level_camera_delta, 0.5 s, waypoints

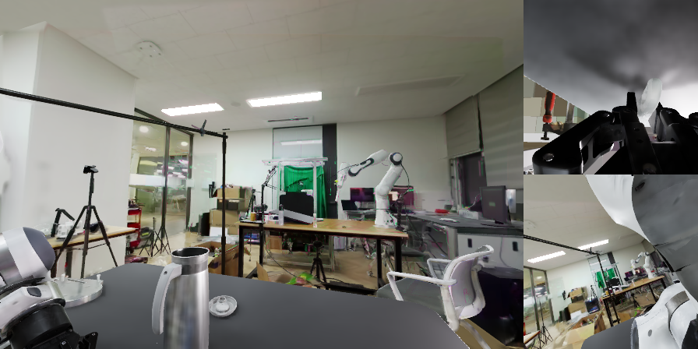R -309 350 377, 75 58 -32, 39 0 92, 15. Camera 366, 0 -9 100, 100 -1 0

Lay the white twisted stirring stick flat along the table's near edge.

R498499497500501501485
